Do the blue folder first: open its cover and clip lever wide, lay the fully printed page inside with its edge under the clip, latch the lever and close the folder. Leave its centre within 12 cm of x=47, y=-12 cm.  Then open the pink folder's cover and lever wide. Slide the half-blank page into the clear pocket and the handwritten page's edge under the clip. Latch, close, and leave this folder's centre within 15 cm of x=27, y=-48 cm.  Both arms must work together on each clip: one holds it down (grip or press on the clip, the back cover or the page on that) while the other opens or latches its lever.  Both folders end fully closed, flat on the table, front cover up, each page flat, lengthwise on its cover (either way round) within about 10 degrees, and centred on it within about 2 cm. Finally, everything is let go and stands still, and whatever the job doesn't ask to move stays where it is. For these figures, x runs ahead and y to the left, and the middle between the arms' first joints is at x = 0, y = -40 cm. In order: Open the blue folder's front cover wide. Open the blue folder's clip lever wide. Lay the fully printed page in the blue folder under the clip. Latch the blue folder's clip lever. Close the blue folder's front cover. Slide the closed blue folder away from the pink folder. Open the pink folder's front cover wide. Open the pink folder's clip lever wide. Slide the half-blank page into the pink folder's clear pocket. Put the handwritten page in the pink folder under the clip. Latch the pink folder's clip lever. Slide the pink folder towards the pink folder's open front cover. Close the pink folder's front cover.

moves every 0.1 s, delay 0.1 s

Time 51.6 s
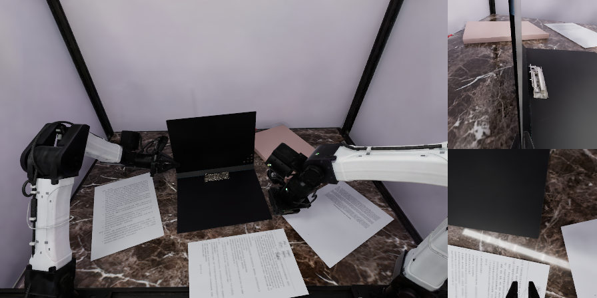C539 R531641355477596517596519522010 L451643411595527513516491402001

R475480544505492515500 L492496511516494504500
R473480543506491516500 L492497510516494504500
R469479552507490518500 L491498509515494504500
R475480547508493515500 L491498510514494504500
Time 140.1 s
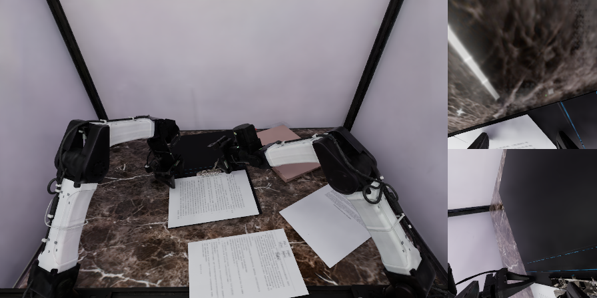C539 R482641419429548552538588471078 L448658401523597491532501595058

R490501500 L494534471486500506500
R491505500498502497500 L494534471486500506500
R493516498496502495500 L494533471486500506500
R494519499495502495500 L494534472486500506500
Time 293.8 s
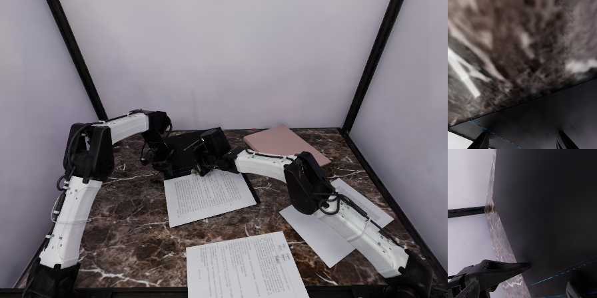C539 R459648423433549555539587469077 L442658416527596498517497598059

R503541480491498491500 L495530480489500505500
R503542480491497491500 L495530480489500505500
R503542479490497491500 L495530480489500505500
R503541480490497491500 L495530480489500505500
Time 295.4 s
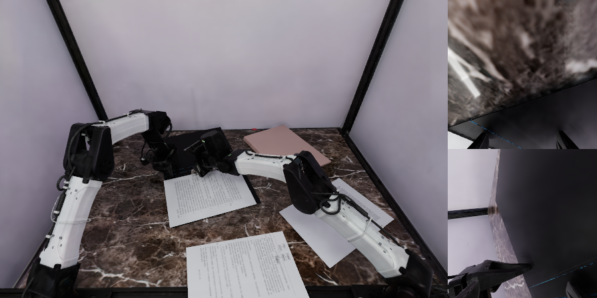C539 R459648424433547558537588471077 L442658416527596498517497598059

R501543466488496490500 L495530480490500505500
R500544464488496490500 L495530481490500506500
R500544465488495490500 L495530481490500506500
R499544466487495490500 L494530481490500506500
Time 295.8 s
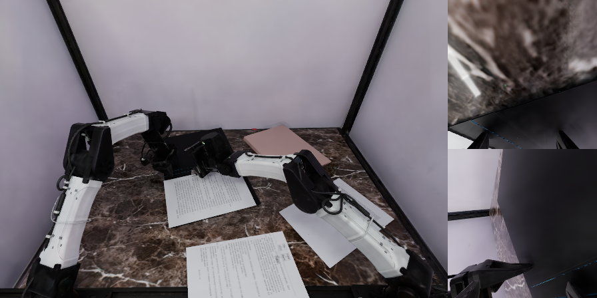C539 R459648423434546560536589471077 L442658416528596498517497598059

R499544468487494490500 L494530481490500506500
R499544468487494490500 L494530482490500506500
R499544468487494489500 L494530482490500506500
R499544468487494489500 L494530482490500506500
R499544468487494489500 L494530482490500506500
R499544468487494489500 L494530482490500506500
R499544468487494489500 L494530482490500506500
R499544468487494489500 L494530482490500506500
R499544468487494489500 L494530482490500506500
R499544468487494489500 L494530482490500506500
R499538472488495491500 L494530481490500506500
R499532476490495492500 L494530482490500506500
R499526480491496493500 L494530481490500506500
R500520484493497494500 L494530482490500506500
R500515487494498496500 L494530482490500506500
R500509491496498497500 L494530482490500506500
R500504494497499498500 L494530482490500506500
R500499498498499499500 L494530482490500506500
R499498496497498499500 L494530482490500506500
R497497494497497498500 L494530482490500506500
R495496492495496498500 L494530482490500506500
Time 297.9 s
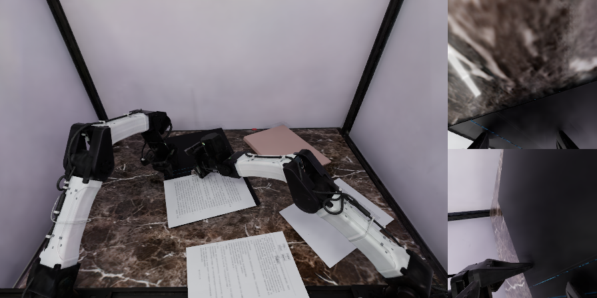C539 R459648422434545560535589471077 L442658416528596498517497598059

R494496490494495497500 L494530481490500506500
R492495489494494498500 L494530482490500506500
R490496488494494499500 L494530482490500506500
R490497489496494500500 L494530482490500506500
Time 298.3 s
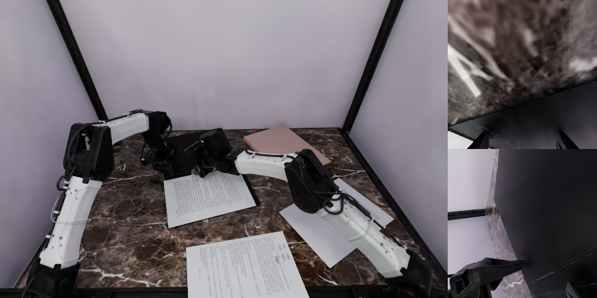C539 R460647421435550557539586468077 L442658416528596498517497598059

R490497491497495501500 L494530482490500506500
R491497493499496502500 L494530482490500506500
R490497493499496502500 L494530482490500506500
R490497494499496503500 L494530482490500506500
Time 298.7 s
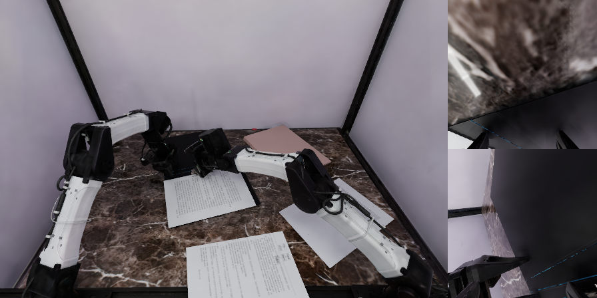C539 R460647421435553555541585467077 L442658416528596498517497598059

R490497494499496503500 L494530482490500506500
R491497494499496503500 L494530482490500506500
R491497494500496503500 L494530482490500506500
R491497494500496503500 L494530482490500506500
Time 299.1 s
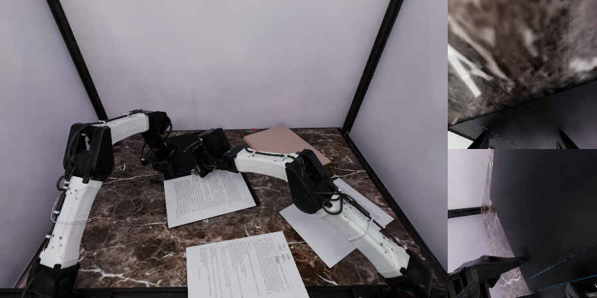C539 R459647421436553555541585466077 L442658416528596498517497598059

R491497494500496503500 L494530482490500506500
R492497494500497503500 L494530482490500506500
R492496494500497503500 L494530482490500506500
R492496494500497502500 L494530482490500506500
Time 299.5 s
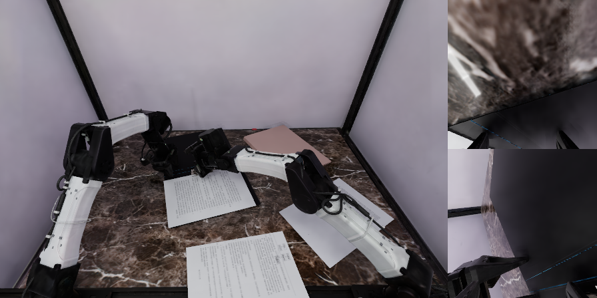C539 R459647421435553555541585466077 L442658416528596498517497598059

R492496494500497502500 L494530482490500506500
R493496495500498502500 L494530482490500506500
R493496495 L495530483491500505500
R494496495 L495530483491500505500
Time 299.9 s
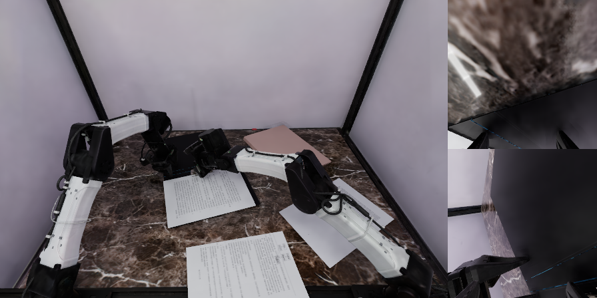C539 R459647421435553554541585467077 L442658415527596497517498598059

R494496495 L495530483491500505500
R497495497 L496530483491500505500
R500495498 L496530483491500505500
R500495498 L496530483491500505500
R501493498 L496530483491500505500
R502491499 L496530483491500505500
R502488499 L496530483491500505500
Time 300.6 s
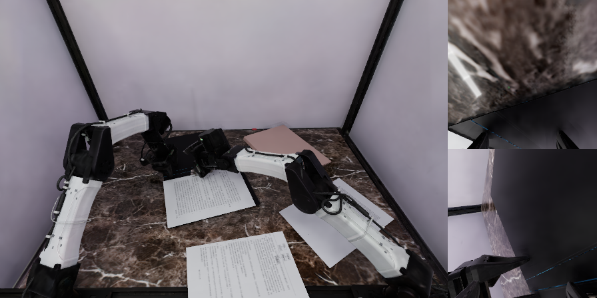C539 R459647421434553554541585467077 L442658415527596497517498598059

R502484499 L496530483491500505500
R502485499 L496530483491500505500
R502485499 L496530483491500505500
R502485499 L496530483491500505500
R502485499 L496530483491500505500
R502485499 L496530483491500505500
R502485499 L496530483491500505500
R502486499 L496530483491500505500
